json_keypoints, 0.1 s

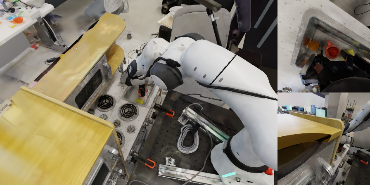R 547 -328 -37, 0 0 -100, -51 86 0, 74. Camera 240 315 922, 27 -53 -80, -89 -45 -1
{"arm": {"points": [547.4, -328.6, 83.0, 571.3, -368.9, -37.1, 522.8, -288.0, -36.9]}}

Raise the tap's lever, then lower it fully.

{"arm": {"points": [546.9, -328.0, 83.3, 571.4, -368.1, -36.7, 522.6, -287.5, -36.7]}}
